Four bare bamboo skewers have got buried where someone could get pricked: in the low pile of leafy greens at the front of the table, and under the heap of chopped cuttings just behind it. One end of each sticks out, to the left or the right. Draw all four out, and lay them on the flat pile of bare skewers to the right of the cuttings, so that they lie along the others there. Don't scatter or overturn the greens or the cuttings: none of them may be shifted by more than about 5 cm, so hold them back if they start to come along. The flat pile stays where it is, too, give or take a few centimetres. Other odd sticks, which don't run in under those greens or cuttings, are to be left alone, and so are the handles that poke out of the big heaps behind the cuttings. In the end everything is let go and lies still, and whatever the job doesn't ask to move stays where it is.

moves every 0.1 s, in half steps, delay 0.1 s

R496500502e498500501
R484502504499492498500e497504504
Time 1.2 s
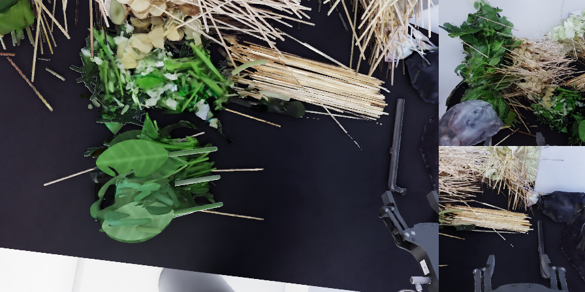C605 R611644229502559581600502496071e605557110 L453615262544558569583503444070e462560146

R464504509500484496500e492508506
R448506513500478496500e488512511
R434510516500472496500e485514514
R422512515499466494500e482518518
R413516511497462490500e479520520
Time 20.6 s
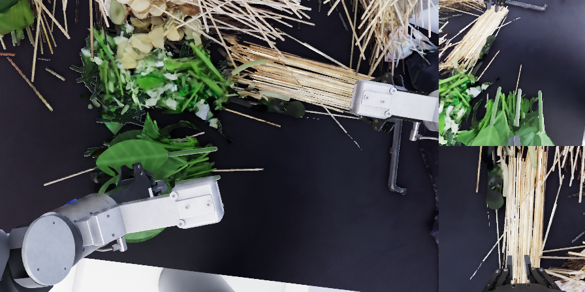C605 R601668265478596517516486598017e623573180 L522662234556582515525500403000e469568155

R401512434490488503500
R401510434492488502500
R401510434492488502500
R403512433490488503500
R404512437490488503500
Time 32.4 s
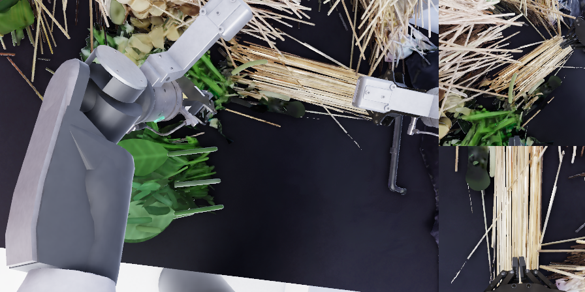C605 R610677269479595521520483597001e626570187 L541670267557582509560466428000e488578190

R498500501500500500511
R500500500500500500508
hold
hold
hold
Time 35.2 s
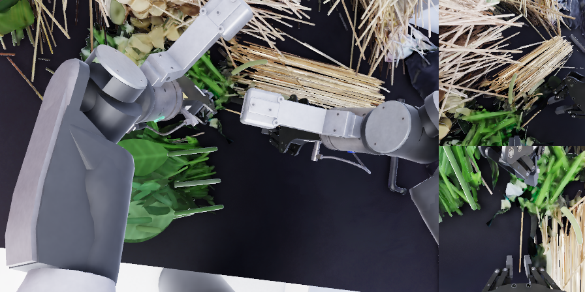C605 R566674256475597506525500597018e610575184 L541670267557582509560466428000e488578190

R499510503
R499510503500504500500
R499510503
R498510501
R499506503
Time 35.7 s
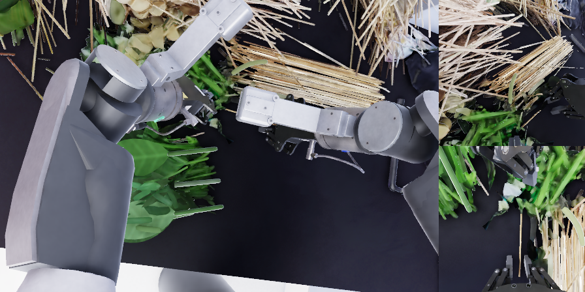C605 R566677256476597507526500597018e608575185 L541670267557582509560466428000e488578190

R499506503
R498508501e506496511
R500508500e508496512
R507506501
R504506500
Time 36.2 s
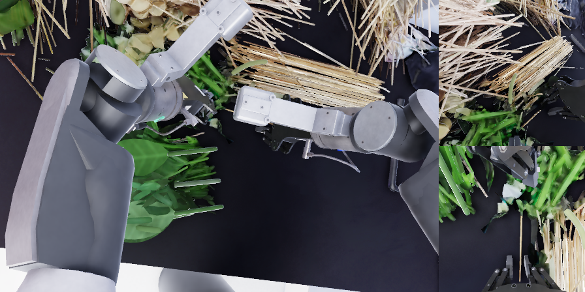C605 R565679256475597507526500596018e608575187 L541670267557582509560466428000e488578190

R502506499
R499504498
R500500500
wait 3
R500502500500500500495
R500504500500500500495
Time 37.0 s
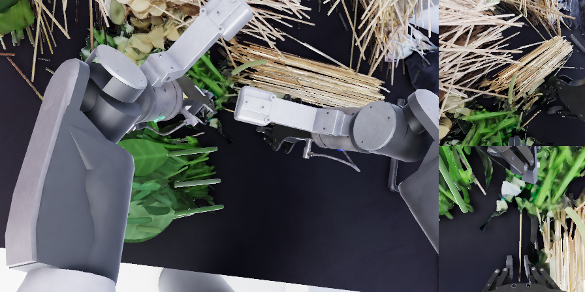C605 R566680256475597507526500596017e608575187 L541670267557582509560466428000e488578190

R500504500500500500494
R499504498500500500495
R499506498500500500495
R499506498500500500495
R500504496497500499495
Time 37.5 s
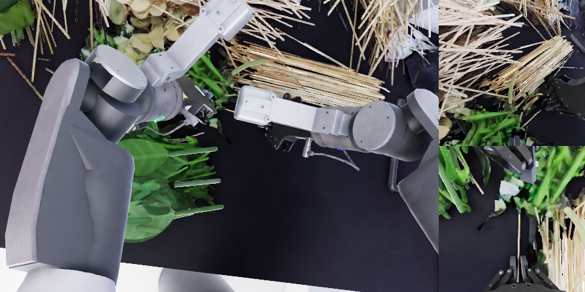C605 R566680257475597508526499596005e608574188 L541670267557582509560466428000e488578190

R500502496
hold
hold
hold
L500504500
L500506500
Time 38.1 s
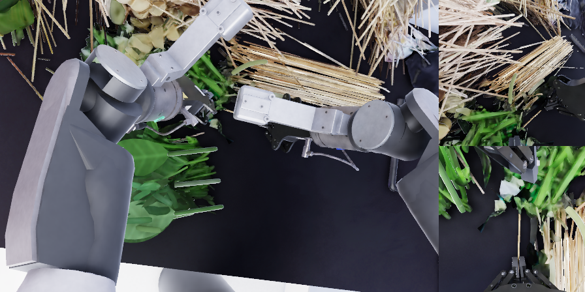C605 R566681257476597507526500596001e608574188 L541670267557582509560466428000e488578190

L500508500
L501508502
L501508502
L501506502e488498511
L501506502e486498512
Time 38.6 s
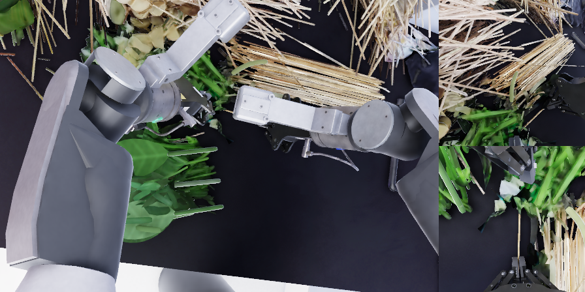C605 R566681257476597507526500596001e607574188 L541672267557581509560466428000e488578191

L496510500
L500510500
L501508502
L503508501
L503508501
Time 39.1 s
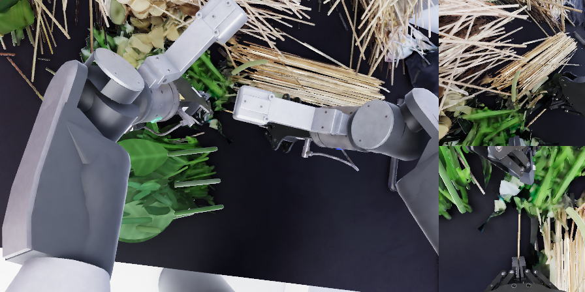C605 R566681257476597507526500596001e607574188 L541674267557582509560466428000e486578192

L503508501
L503506501e491498509
L503508501e489498510
L497510499
L500500500
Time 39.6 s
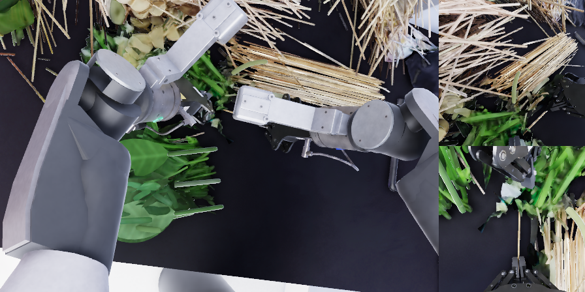C605 R566681257476597507526500596001e607574188 L542675267558581509560466428000e485578194

L500500500
hold
L499504498
L499504498
L499504498
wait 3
R508500498
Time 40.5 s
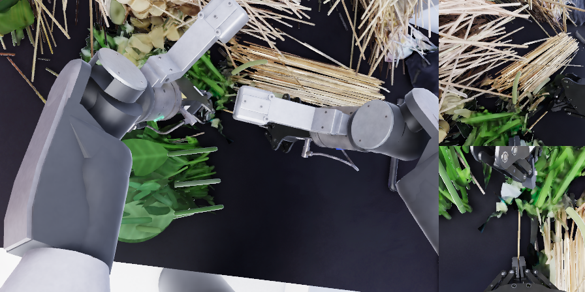C605 R566681257476597507526500596001e608574188 L542675267557581509560466428000e486578194

R516498496
R528496492504500498500
R531496495505502497500
R528498497505502497500
R521496501506502499500
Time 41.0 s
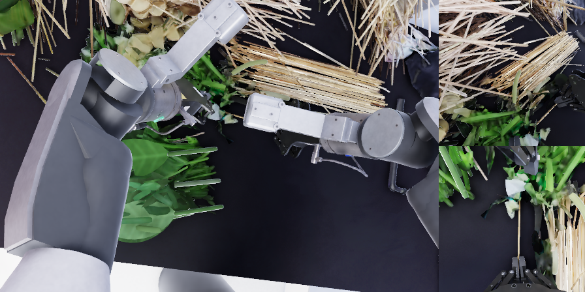C605 R570680255477597508526499596001e611575185 L542676267557582509560466428000e486578194

R517496502
R513496503
R509496504504500500500
R509496504
R513496503506500499500
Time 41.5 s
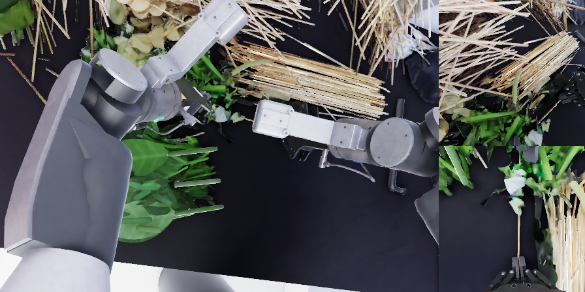C605 R573680254477597510527496596001e614575182 L542676267557582509560466428000e486578194

R513496504506500499500
R511496503
R505496506
R502496508
R502496508
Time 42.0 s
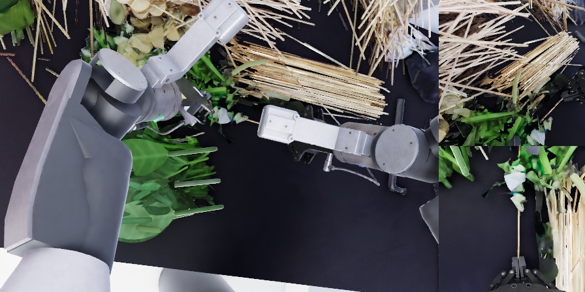C605 R575680253478597512526494596001e615576180 L542676267557582509560466428000e486578194

R502496508
R502496508
R501496506
R500498504
hold
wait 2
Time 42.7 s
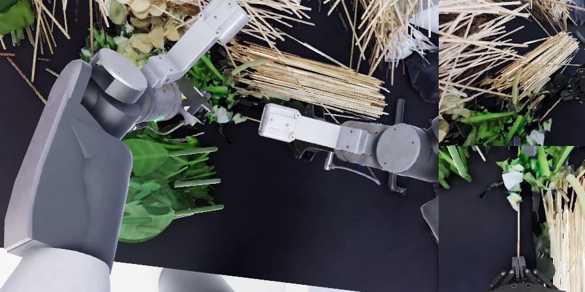C605 R576680254478597513526493596001e615576180 L542676267557582509560466428000e486578194

L500496500
L500490500
L499490498
L496492497
L496492497
L497494499
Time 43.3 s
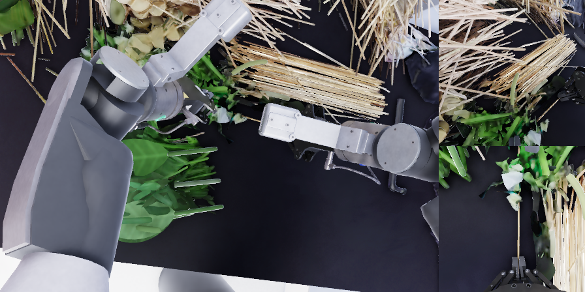C605 R576680254478597513526493596001e615576180 L542673267557582509560466428000e485578193

L501494497
L503494496
L503496496e488498502
L507498496e490498503
L504502495
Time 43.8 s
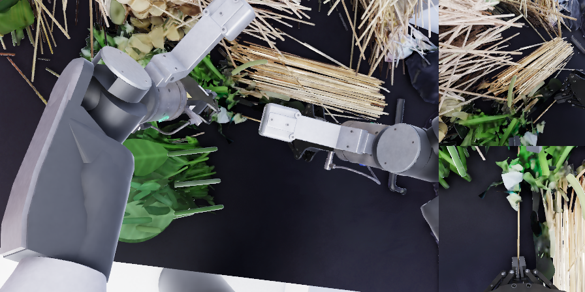C605 R576680254478597513526493596001e615576180 L543672267558581509560465428000e484578192

L510500497
L510500497
L510500497
L509502495
L511500494
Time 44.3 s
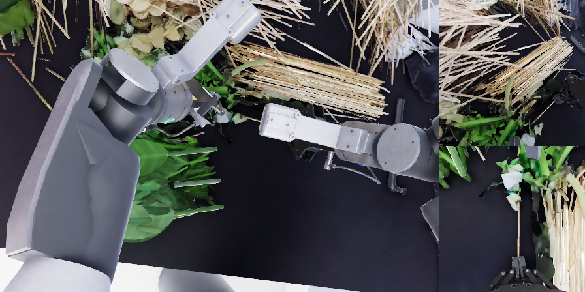C605 R576680254478597513526493596001e615576180 L545671266557582509560466428000e484578192

L509500495
L509502495
L511502494
L511502494e495498503
L508502494e491498505
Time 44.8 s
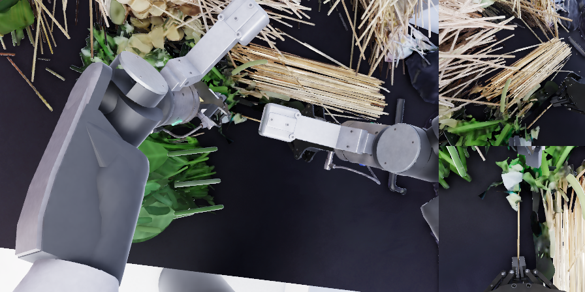C605 R576680254478597513526493596001e615576180 L547671266557581509560466428000e485578192

L503502496
L507500501
L511500499
L509500500
L506504499
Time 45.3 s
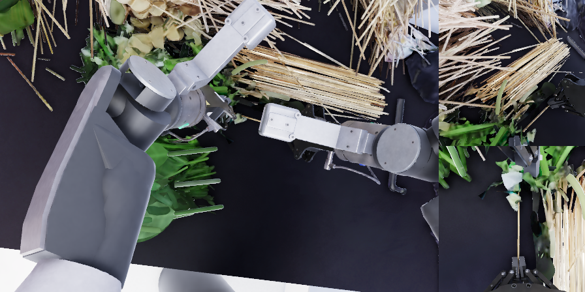C605 R576680254478597513526493596001e615576180 L549672265557582509560466428000e485578192

L506506499
L507506501
L504506503
L501508502
L501508502
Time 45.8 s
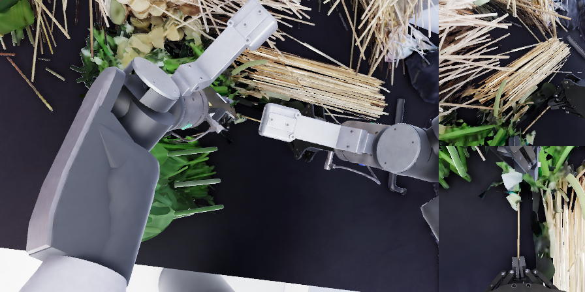C605 R576680254478597513526493596001e615576180 L550673265557581509560466428000e485578193

L500508500e492498511
L500500500
L500500500500500500500
hold
hold
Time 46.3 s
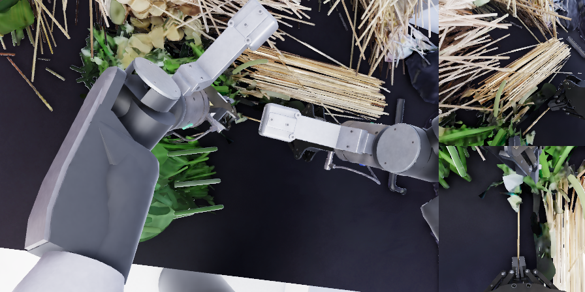C605 R576680254478597513526493596001e615576180 L550673265558581509560465428000e485578194

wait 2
R510500497
R518500495
R521500493
R517502494
R516502492
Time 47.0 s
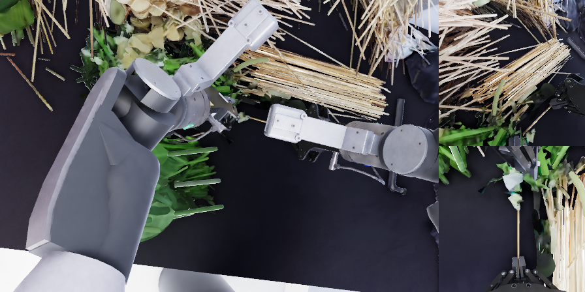C605 R577679254477597513526493596001e617575179 L551673265558581509560465428000e485578194

R516502492
R519504493
R519504493
R519502493
R512502494
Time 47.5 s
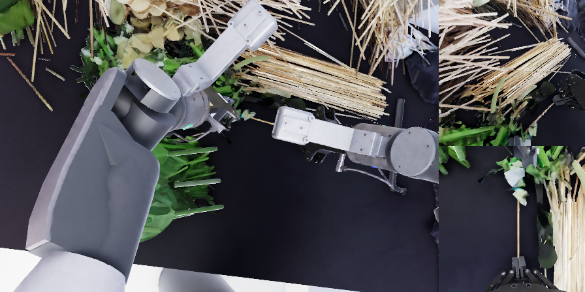C605 R580679253478597513526493596001e618575178 L551674265558581509560465428000e485578194

R506502495
R502502495
R502502495
R503502496
R503502496
R503502496
R503502496
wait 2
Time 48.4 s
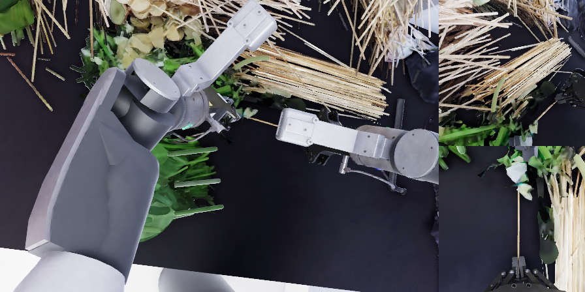C605 R582680252478597513526493596001e619575178 L550674265558581509561465428000e485578194

hold
L500496500
L502492499
L501490497
L500492496
L499492494
L500492496500502500500
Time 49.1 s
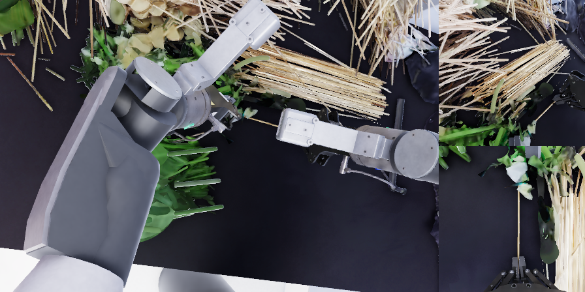C605 R582680252478597513526493596001e619575178 L550671265558581510561466428000e484578193

L501494493
L503494492
L505496488
L505500488
L506502486
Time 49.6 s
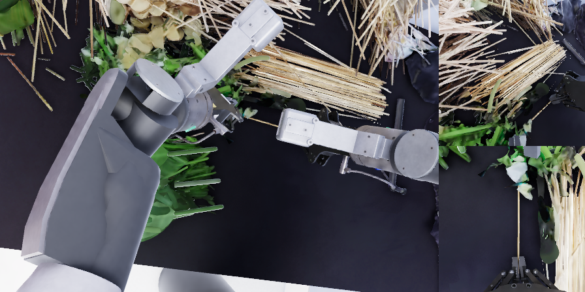C605 R582680252478597513526493596001e619575178 L551670264558581509560466428000e483578192

L508502485
L507502487e492500497
L507502487e490498498
L505502488
L507500487
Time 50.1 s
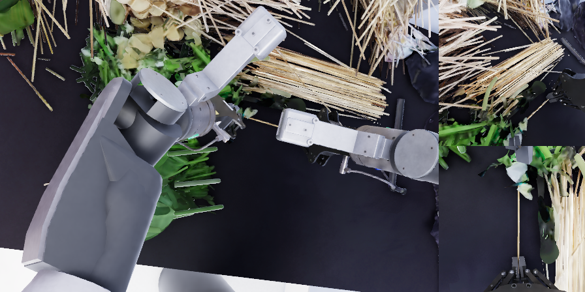C605 R582680252478597513526493596001e619575178 L552670262558581509560466428000e482578190

L507502487
L507502487
L509500486
L511500486
L509500486
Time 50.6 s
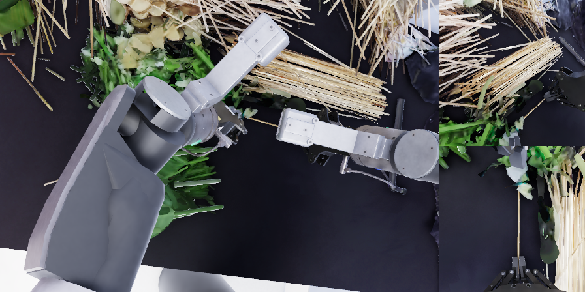C605 R582680252478597513526493596001e619575178 L552670260557581509560466428000e482578189

L509502486
L509502486
L511502486
L508500489
L507500487
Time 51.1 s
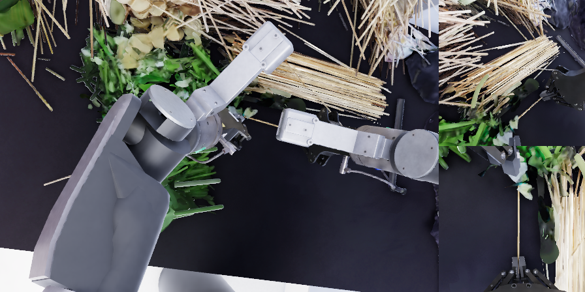C605 R582680252478597513526493596001e619575178 L554670258558581509560466428000e482578187

L509500486
L510502484
L509502486
L508504489e494498501
L511504490e495500503
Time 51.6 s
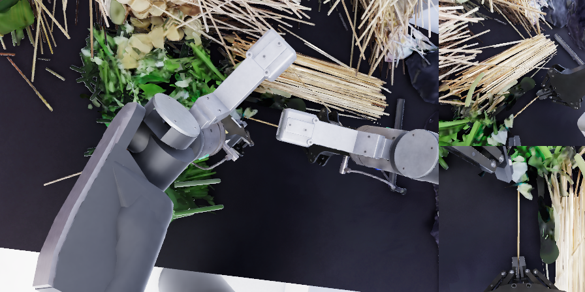C605 R582680252478597513526493596001e619575178 L555670255558581509560465428000e482578186

L507506492
L509506495
L510508497
L511508499
L509506500
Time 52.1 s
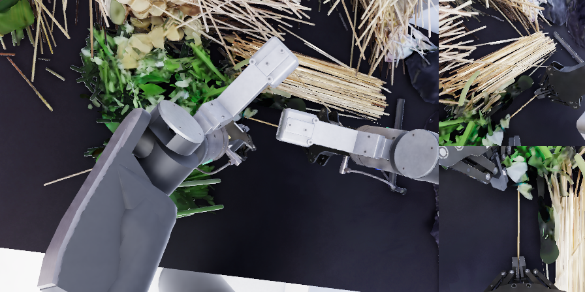C605 R582680252478597513526493596001e619575178 L556672254557581509560465428000e482578186

L510506497
L510506497
L510508497
L509506500
L511506499
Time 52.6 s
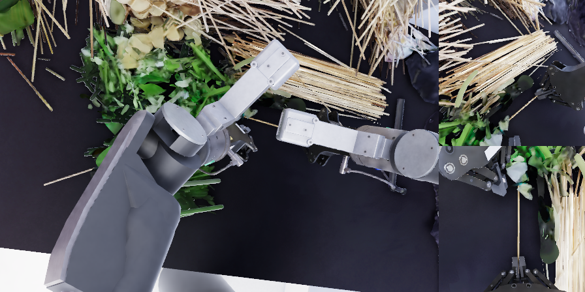C605 R582680252478597513526493596001e619575178 L557674253557581509560465428000e484578187

L511508499e497500513
L511508499e497500513
L504506500
L504504503
L504506507
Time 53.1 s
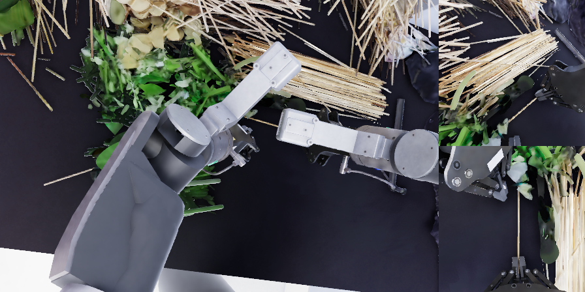C605 R582680252478597513526493596001e619575178 L559676253557581509560465428000e484578189

L506504508
L505502506
L505502506
L505500504
L505498502
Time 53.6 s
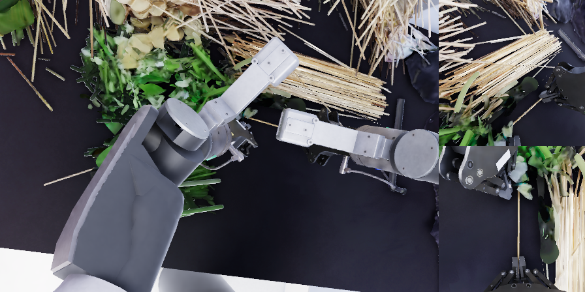C605 R582680252478597513526493596001e619575178 L558677255557581509560466428000e485578191

L506498499
L506498499
L506498499
L502500499
hold
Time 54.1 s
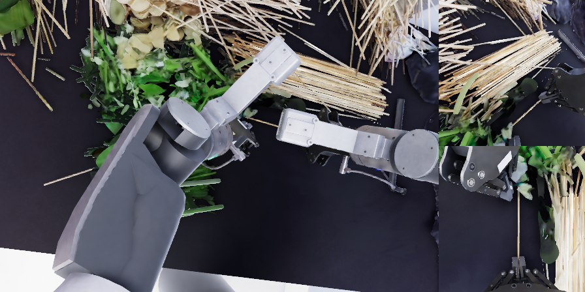C605 R582680252478597513526493596001e619575178 L559677255558581509560465428000e485578191

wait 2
R508500494
R515500490
R517500489
R510500493
R506498495
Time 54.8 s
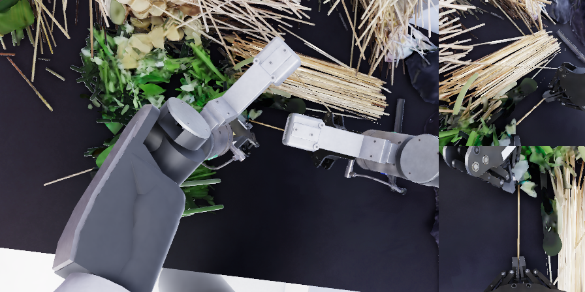C605 R584680251478597513526493596001e621575176 L559677255558581509560465428000e485578191

R508498494
R510500493
R510500493
R509498495
R507498496
